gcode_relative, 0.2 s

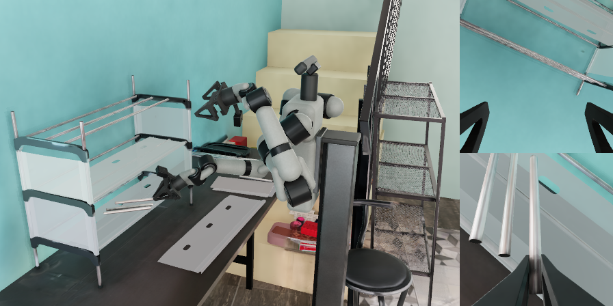R 524 189 151, 74 39 -55, 59 -76 27, 10. L 276 269 564, 93 -2 -37, -14 91 -39, 89. Camera -382 1612 943, 36 -87 -34, -92 -38 0

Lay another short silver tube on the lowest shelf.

T1 G91 G1 X2.6 Y2.3 Z-2.8 A-0.4 B0.6 C0.4 S0.0
T2 G91 G1 X0.0 Y0.0 Z0.0 A0.0 B0.0 C0.0 S89.3
